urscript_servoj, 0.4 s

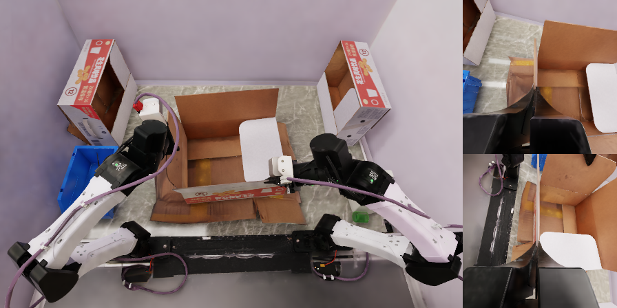R joints 49 46 61 -49 -30 -38, 104 -89 287, 11 87 -47, 95 5 31, 2. L joints -38 54 59 -36 -29 -29, 264 185 280, 90 -7 -43, 2 -98 21, 2. Camera -191 45 943, 50 -6 -86, -5 -100 4
servoj([0.8531, 0.7948, 1.0623, -0.8616, -0.5313, -0.6573]) # right
rq_move(250) # right
servoj([-0.6625, 0.9364, 1.0254, -0.6232, -0.5113, -0.5051]) # left
rq_move(248) # left

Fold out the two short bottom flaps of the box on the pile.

servoj([0.8471, 0.7915, 1.0587, -0.8555, -0.5368, -0.6595]) # right
rq_move(164) # right
servoj([-0.6625, 0.9325, 1.0173, -0.6136, -0.5135, -0.5056]) # left
rq_move(255) # left
